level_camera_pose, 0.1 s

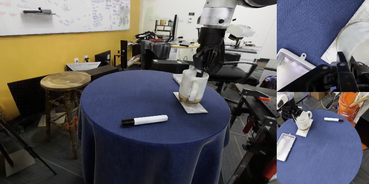R 242 165 489, 0 100 1, -76 1 -64, 6. Camera 269, 2 45 89, 100 -5 0
R561541372500600501424501436006

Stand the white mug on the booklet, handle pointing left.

R560541373500600501424501435000
